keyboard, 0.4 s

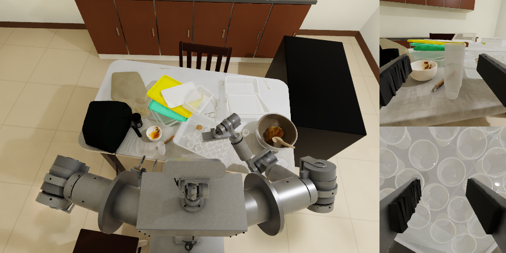R 170 1284 618, -4 96 27, 99 -1 17, 47. L -204 1253 467, 32 -6 95, 95 -1 -32, 72. Camera 1382, 2 87 48, 100 -2 0

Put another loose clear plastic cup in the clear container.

R> d96 f4 s35 i1 e26 z8 L> x1
